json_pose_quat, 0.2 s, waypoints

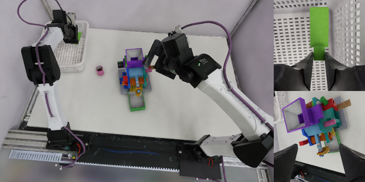R 289 -61 272, 68 33 -66, -6 -87 -49, 85. L 573 395 75, 65 4 -75, 5 -100 -1, 22. Camera -122 -14 829, 46 2 -89, 7 -100 1
{"right": {"position": [0.289, -0.061, 0.272], "rotation": [0.228, -0.903, 0.118, -0.344], "gripper": 0.085}, "left": {"position": [0.573, 0.395, 0.075], "rotation": [0.013, -0.936, -0.024, -0.350], "gripper": 0.022}}

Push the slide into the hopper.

{"right": {"rotation": [0.230, -0.903, 0.118, -0.344]}, "left": {"position": [0.566, 0.397, 0.125], "rotation": [0.012, -0.938, -0.026, -0.346], "gripper": 0.000}}
